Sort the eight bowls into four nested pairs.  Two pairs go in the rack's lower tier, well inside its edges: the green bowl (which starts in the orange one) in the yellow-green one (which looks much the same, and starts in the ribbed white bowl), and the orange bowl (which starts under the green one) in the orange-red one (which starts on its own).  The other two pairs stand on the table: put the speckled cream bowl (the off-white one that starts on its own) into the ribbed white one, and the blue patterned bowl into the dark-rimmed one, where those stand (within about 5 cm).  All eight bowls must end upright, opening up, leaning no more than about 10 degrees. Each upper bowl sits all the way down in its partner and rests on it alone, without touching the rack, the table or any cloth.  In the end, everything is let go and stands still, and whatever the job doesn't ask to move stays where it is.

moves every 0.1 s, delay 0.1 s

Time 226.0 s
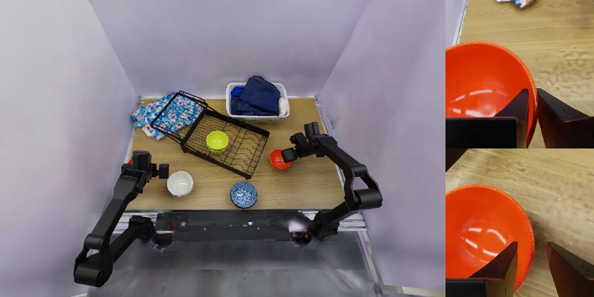C560 R587722370475593528592514537024 L419707347488576563599515501004

R500507501 L565484514501524500496
R500503500 L564484515501522499496
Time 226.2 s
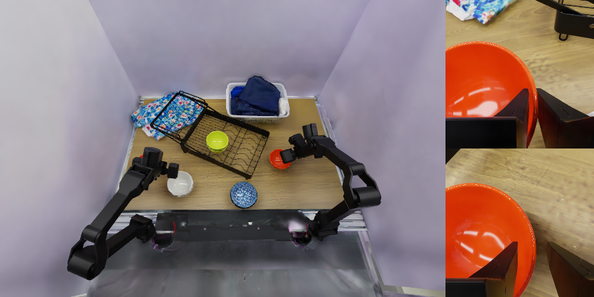C560 R587725371475593528592513537024 L435704351501576565597515481004

L565486514500520500496
L565486514500519500496
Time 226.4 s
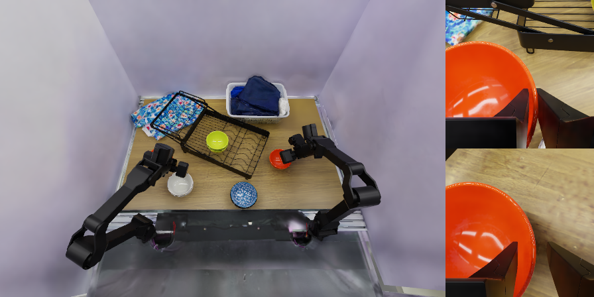C560 R587725371475593528592513537024 L444702353509576564594515470004

L565487514500517500496
L564487515500515499496
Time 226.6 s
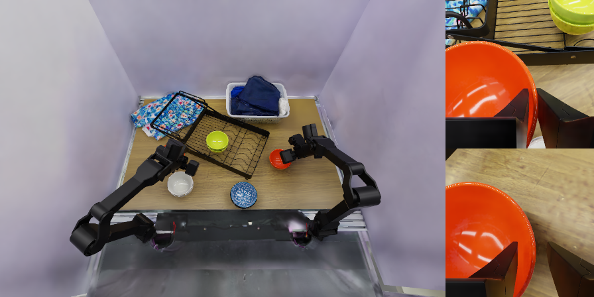C560 R587725371475593528592513537024 L460699357518576562588515455004

L565488514500513499496
L565489514501513500496
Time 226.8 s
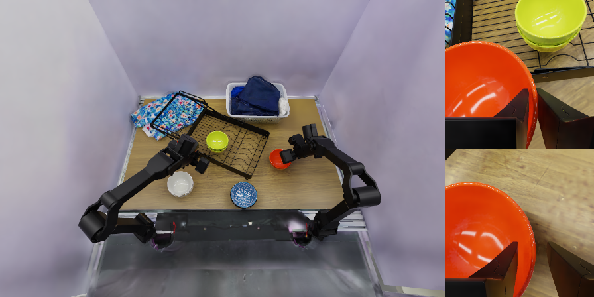C560 R587725371475593528592513537024 L473697360525576559584514447003

L565491515501512500496
L565493514500510500496
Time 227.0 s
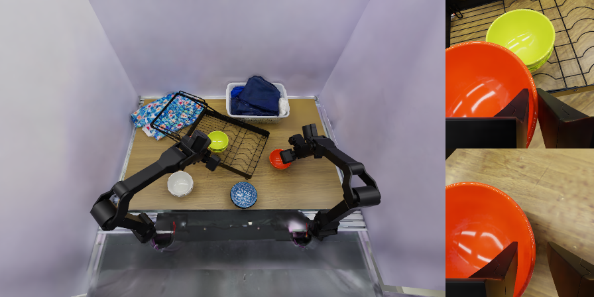C560 R587725371475593527592513537024 L487695363530576558579515440003

L565494514500509499496
L564496514500508499496
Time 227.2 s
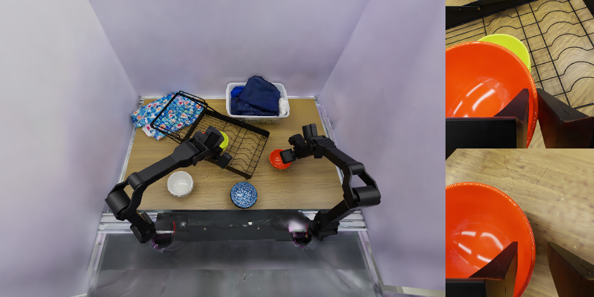C560 R587725371475593528592513537024 L500694367533576556575515435003

L565500514500508499496
L564503514500507500496
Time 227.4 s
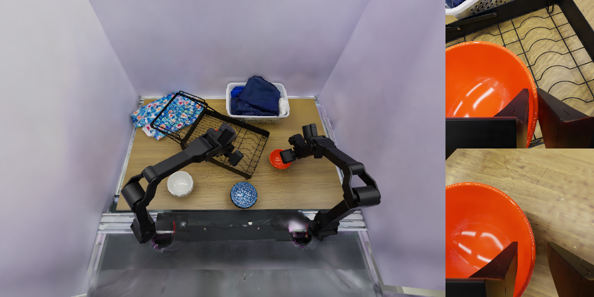C560 R587725371475593528592513537024 L513695370537576553571514431004

L559511512500506500496
L552519512500505500496
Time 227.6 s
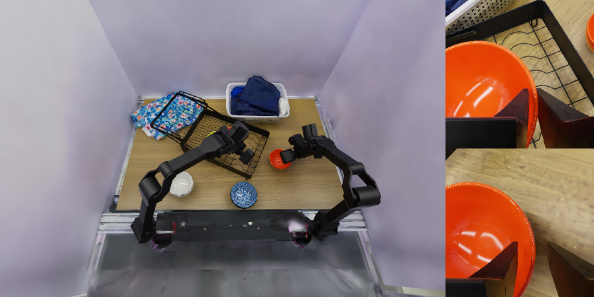C560 R587725371475593528592513537024 L522696372538576552569514429004

L530523508
L512523503
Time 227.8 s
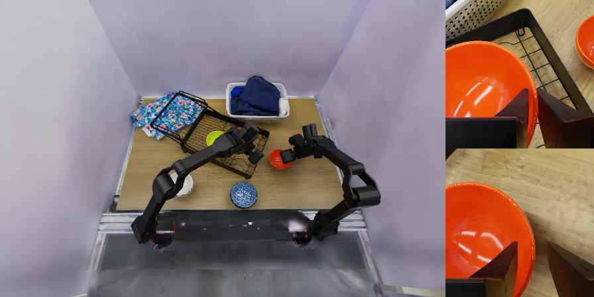C560 R587725371475593527592513537024 L533702374540577550566514426004

L501513501
L501503500
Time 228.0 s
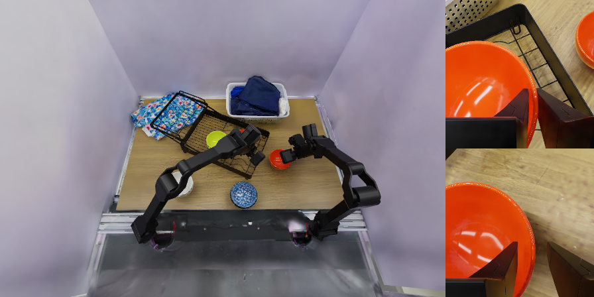C560 R587725371475593527592513537024 L533706374540577550566514426004

hold
hold
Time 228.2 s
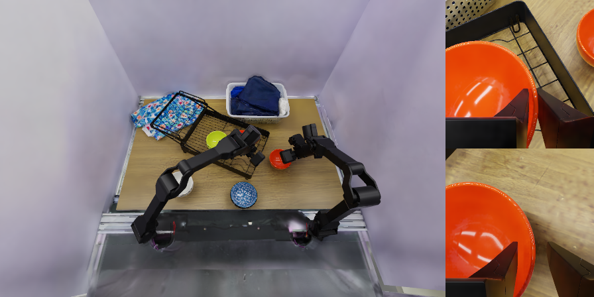C560 R587725371475593527592514537024 L533706374540577550566514426004

R500500500500500500477 L502506501
R500500500500500500477 L504511502
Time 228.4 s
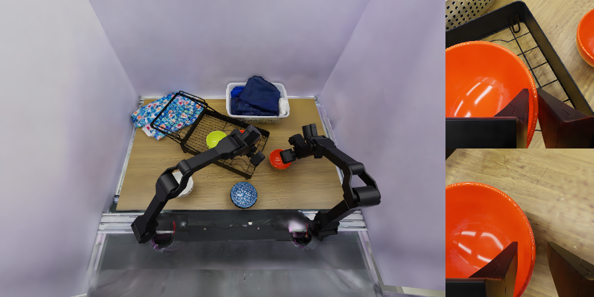C560 R587725371475593527592514537010 L533706374540577550566514426004

R500500500500500500491 L507522502
L510529502
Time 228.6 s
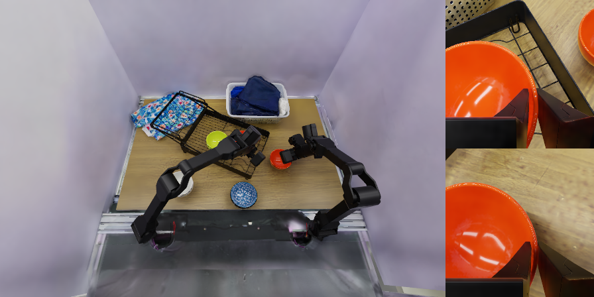C560 R587725371475593527592514537004 L534708375540576551566514427003

R500492499 L508526502499499500496
R499483499 L505520502
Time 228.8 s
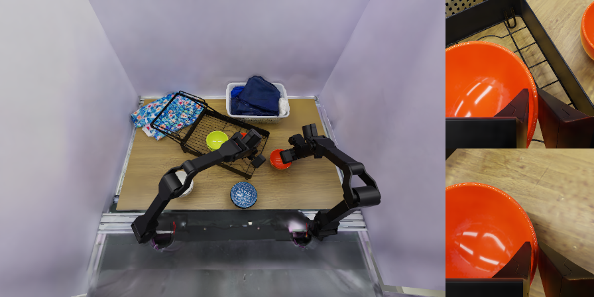C560 R587724371475593527592514537004 L536716375540577550566514426004

R490471503500497500497 L502514501
R482463506501495500497 L501510501
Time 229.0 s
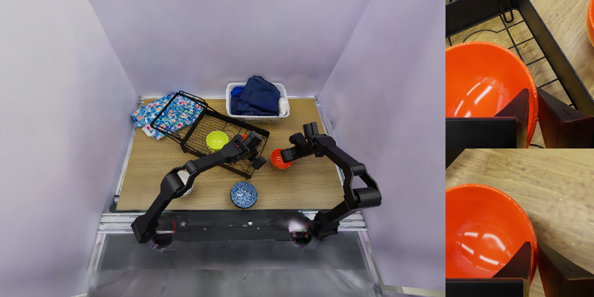C560 R586719371475593527592513538004 L537719375540577550567513427004

R481468506501495500497 L501505500
R484478505500496500497
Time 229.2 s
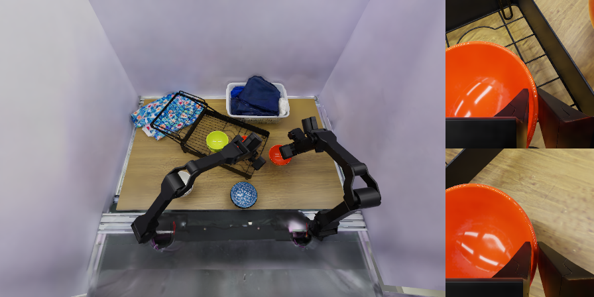C560 R581712372474593527590513542004 L537720375539577550567514427003

R493490503
R497496500
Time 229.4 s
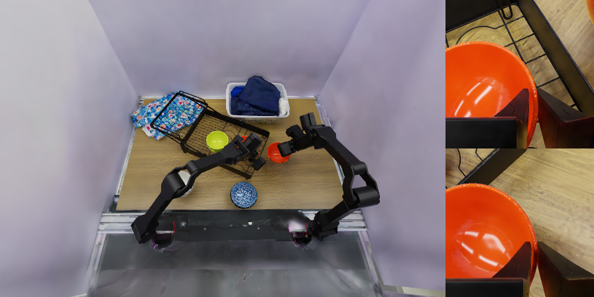C560 R579709373474593526589513543004 L537720375539577550567514427003

R500499500
hold
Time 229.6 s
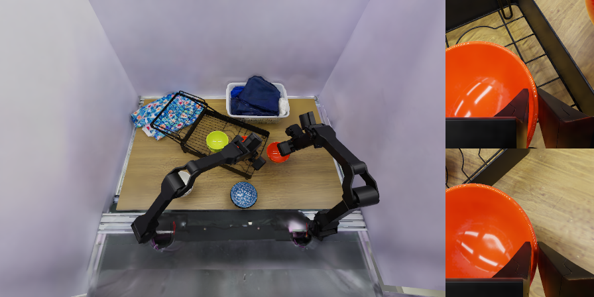C560 R580709373474593525589513543004 L537720375539577550567514427003

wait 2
L500500499500500500520
L500500499500500500520
L500500500500500500517
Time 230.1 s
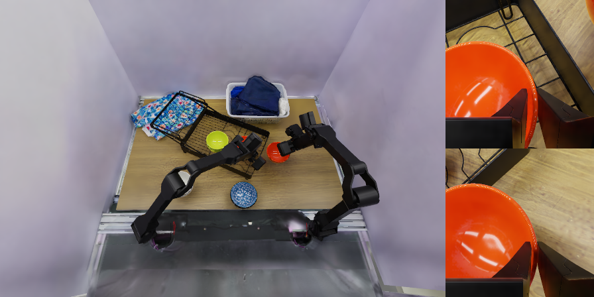C560 R580709373474593526589513543004 L537720375539577550567514427026

hold
hold
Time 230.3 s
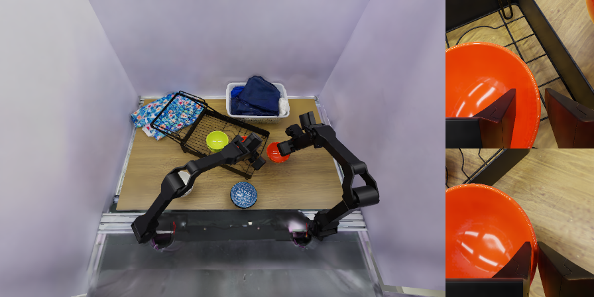C560 R580709373474593526589513543004 L537720375539577550567514427023

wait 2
R492494501 L496491498
R485486504500499500497 L493484495
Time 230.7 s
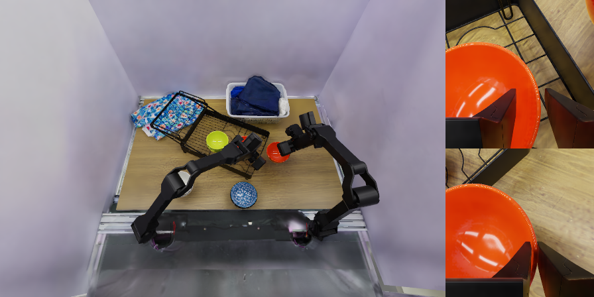C560 R579709373474593526589513543004 L536719375539577550567514427023

R467478508500497501497 L476476493499499500500
R453474512500497501497 L460472492498498500500
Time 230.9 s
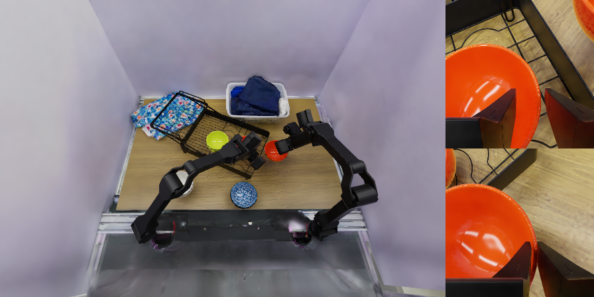C560 R575706374473593525589513544004 L534715374539577550567514427023

R441477514500498501497 L448472491496497500500
R438482515500499502497 L444472492496496499500
